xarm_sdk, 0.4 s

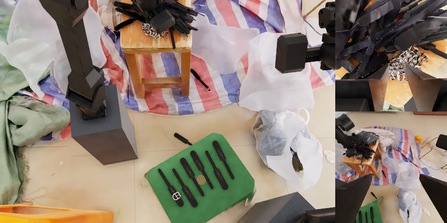R 277 -91 282, 59 48 -65, 63 -78 0, 86. L 328 325 26, 11 -4 -99, -39 -92 -1, 27. Camera -145 -42 742, 31 21 -93, 53 -85 -2
right.set_servo_cartesian([276.9, -90.6, 282.3, -179.9, -49.6, 39.1])
right.set_gripper_position(850)
left.set_servo_cartesian([327.6, 325.5, 25.8, -179.4, -6.9, -23.2])
left.set_gripper_position(268)

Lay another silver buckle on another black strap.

left.set_servo_cartesian([327.4, 325.5, 23.9, -179.5, -6.9, -23.2])
left.set_gripper_position(181)
